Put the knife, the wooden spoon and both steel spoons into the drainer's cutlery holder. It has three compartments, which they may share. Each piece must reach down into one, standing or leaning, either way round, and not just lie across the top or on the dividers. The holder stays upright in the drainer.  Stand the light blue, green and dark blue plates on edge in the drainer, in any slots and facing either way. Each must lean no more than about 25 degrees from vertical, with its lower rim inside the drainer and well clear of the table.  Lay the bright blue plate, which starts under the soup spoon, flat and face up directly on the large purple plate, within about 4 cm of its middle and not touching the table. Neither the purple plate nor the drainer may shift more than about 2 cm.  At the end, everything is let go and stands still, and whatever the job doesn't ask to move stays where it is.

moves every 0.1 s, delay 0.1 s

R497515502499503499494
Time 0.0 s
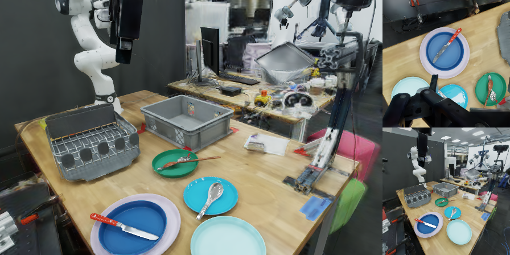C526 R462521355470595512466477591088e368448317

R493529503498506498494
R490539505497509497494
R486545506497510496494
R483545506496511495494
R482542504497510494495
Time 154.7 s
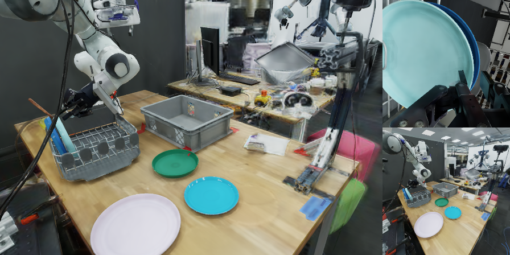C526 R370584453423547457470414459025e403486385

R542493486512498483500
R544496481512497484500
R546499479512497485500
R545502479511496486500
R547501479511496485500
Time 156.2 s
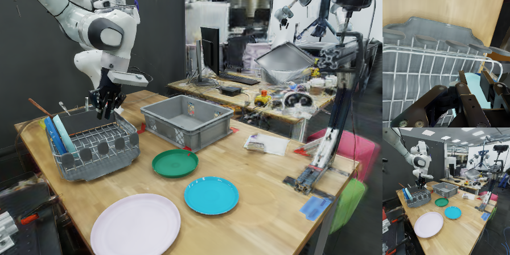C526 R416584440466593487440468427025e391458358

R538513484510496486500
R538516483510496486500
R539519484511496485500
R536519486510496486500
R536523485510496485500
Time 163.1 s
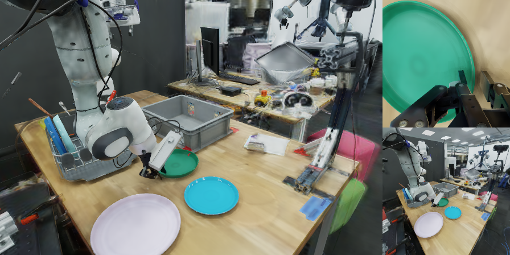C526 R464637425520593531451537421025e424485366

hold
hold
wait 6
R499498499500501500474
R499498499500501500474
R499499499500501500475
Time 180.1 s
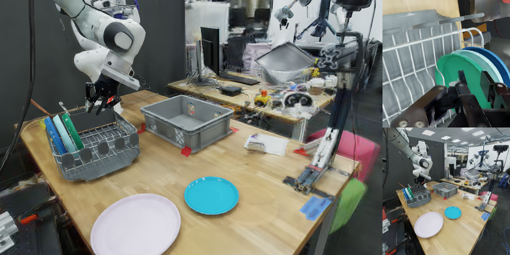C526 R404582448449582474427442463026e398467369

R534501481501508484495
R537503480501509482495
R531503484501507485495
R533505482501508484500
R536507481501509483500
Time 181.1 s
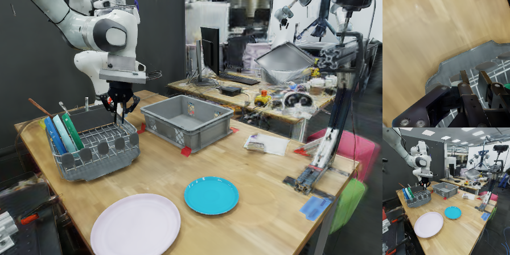C526 R430588436484597484404481479021e392458358

R533512483501509483500
R529510486501508485500
R531512484501508484500
R534514483501509483500
R530511486501508485500
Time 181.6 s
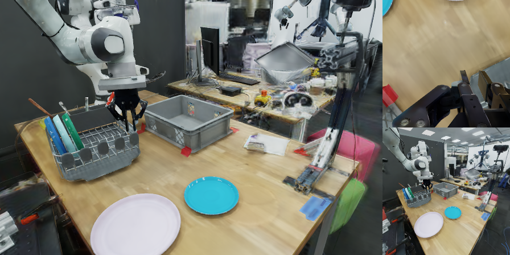C526 R442593430503599486401501488021e391457357

R531514485501509484500
R535517485501509483500
R531516487501508485500
R533520487501509485500
R537523486501510483500
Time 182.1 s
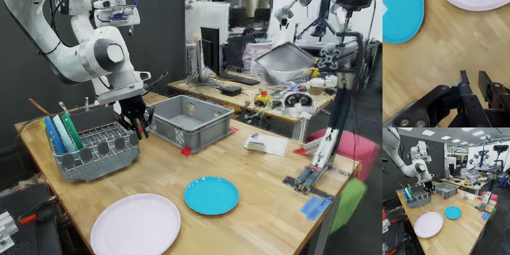C526 R453598424523597488403523497021e392458357

R534521489500509485500
R537524488500509484500
R541525487500509483500
R538521490500508484500
R541521490500509483500
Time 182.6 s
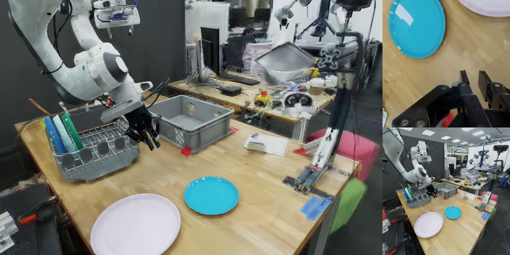C526 R463605418540591486409541508021e393461362

R542519492500508483500
R543517494500508482500
R536513498500506487500
R534511500500505488500
R533509501500504489500
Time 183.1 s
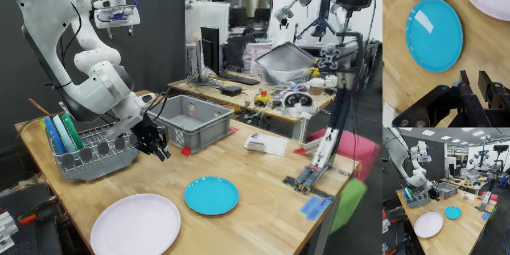C526 R471612413552584483418555517021e394466370

R532507500500504488500
R530506500499503489500
R528505500499503490500
R527504501499502491500
R527503501499502491500
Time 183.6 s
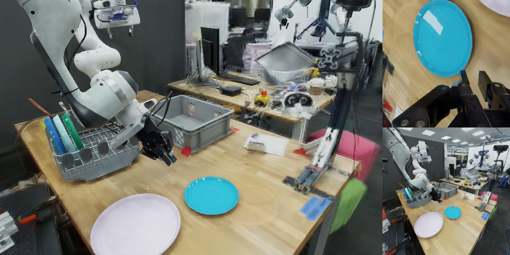C526 R476615412558579482423561520021e394470375

R527502501499502491500
R526502501499502491500
R523500502499502492500
R521499503498501493500
R519497504498501494500
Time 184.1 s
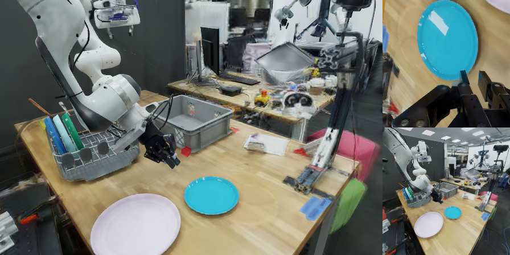C526 R479617411561577481427564523021e394473378

R518496504498500494500
R518496503498500494500
R518496502498501494500
R516497502498501495500
R511499502499500497500
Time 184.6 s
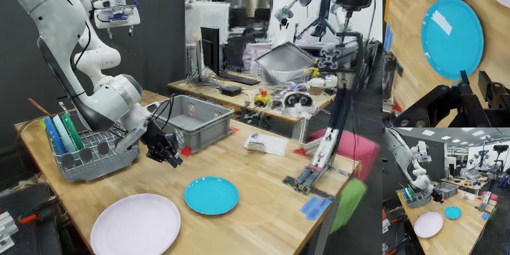C526 R482616411563575480428566522021e394474379

R505500502
hold
hold
R499499498
R499499498
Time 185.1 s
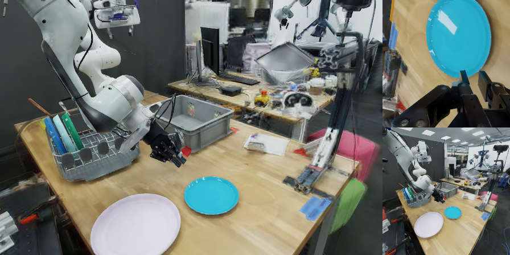C526 R484616412565573479430568521021e394476381

R498499499
R498499499
R498499499
R498499499
R498499499
R498499499
R495512492
R493526486
R492531483
R495538482
R499539483
R502534488
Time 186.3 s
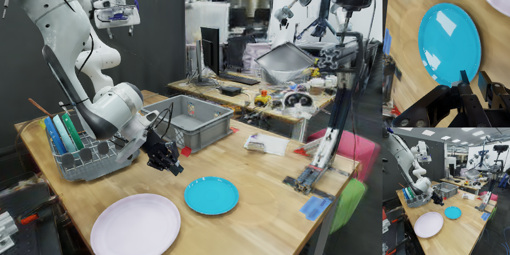C526 R481623407565574480430568522021e394478383

R508529492
R513524497
R515521500
R514518501
R513517501
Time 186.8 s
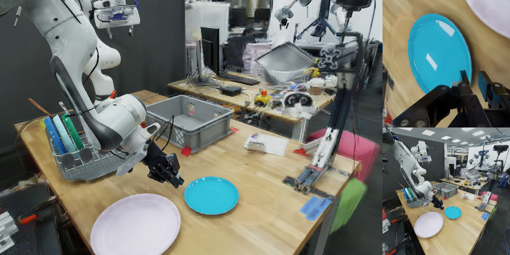C526 R482631403565573479430568522021e396484387

R513515502
R512514502
R511513502
R510513502
R509512502
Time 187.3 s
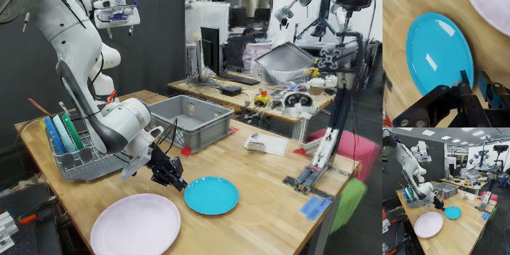C526 R484634402565573479430568522021e397487389

R509512502
R508511502
R508511502
R507510502
R506509502
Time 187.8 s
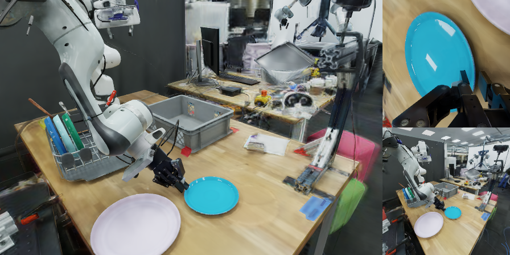C526 R485635402565573479430568522021e398489389

R506509502
R505508502
R505507502
R504506501
R502503501
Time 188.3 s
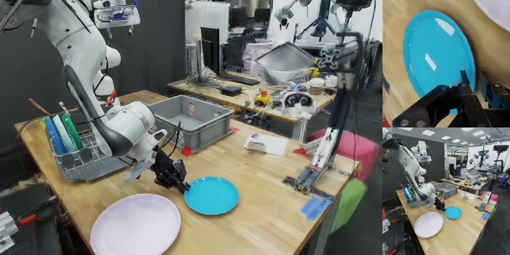C526 R487637402565574479430568522021e399490390

R500500500
R500500500
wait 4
R498501499
R497502499
R497502499500500500479
R497502499500500500479
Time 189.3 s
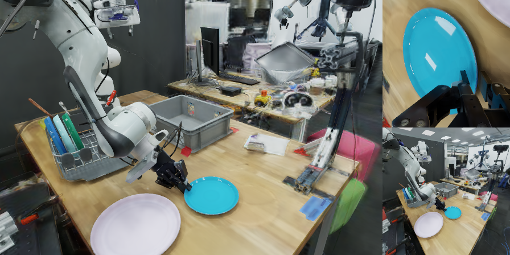C526 R488637402565574480430568522020e399491390

R497502499500500500479
R498501500500500500495
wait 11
R499485500
R499471499
R491459495500502500497
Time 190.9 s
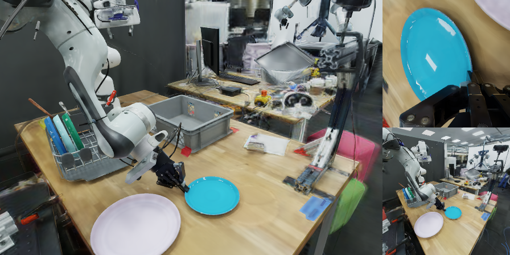C526 R487637403565574480430568522003e399490390

R483450490499505500497
R471451481498508500497
R461458474498511500497
R458467472498510501497
R455475470497511501497
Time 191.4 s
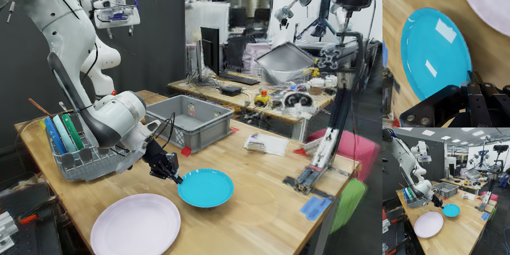C526 R480627401564574477432568527003e395481385

R455479470497512501497
R459482472498512501497
R457485473498513501497
R456487472499513501497
R459488473499513500497
